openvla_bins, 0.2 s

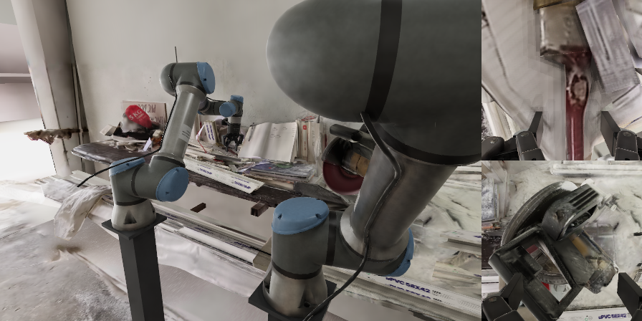R 388 -167 774, 27 71 65, 82 18 -54, 88. L -57 -63 1571, -12 91 39, 85 -11 51, 58. Camera 501, 0 -96 -29

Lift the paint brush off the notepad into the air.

128 128 128 128 128 128 255 128 130 129 128 128 128 170
